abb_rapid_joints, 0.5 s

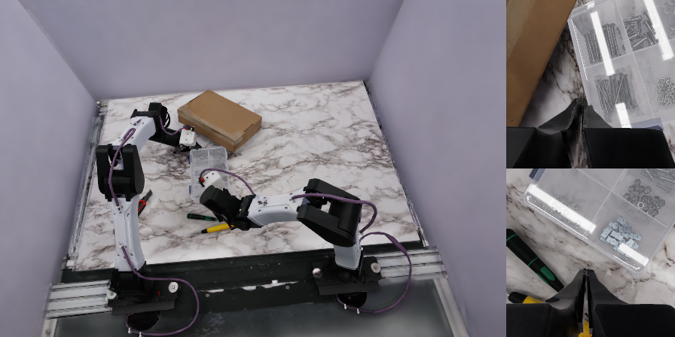R joints 64 108 59 2 22 20, 240 71 35, 60 39 -70, 56 -83 1, 0. L joints -5 142 114 -58 58 102, 479 140 37, -6 -84 -53, -95 22 -24, 0. Camera -129 -25 949, 48 -3 -88, -9 -100 -2
T_ROB_R: MoveAbsJ [63.8,108.0,59.2,1.9,21.7,20.2], vmax, fine, tool0;
T_ROB_R: g_MoveTo 0.0;
T_ROB_L: MoveAbsJ [-5.4,141.6,114.1,-58.4,58.4,102.3], vmax, fine, tool0;
T_ROB_L: g_MoveTo 0.0;

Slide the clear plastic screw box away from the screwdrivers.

T_ROB_R: MoveAbsJ [60.6,109.4,59.8,7.4,20.7,17.2], vmax, fine, tool0;
T_ROB_L: MoveAbsJ [-6.4,138.2,106.6,-53.3,59.6,100.9], vmax, fine, tool0;
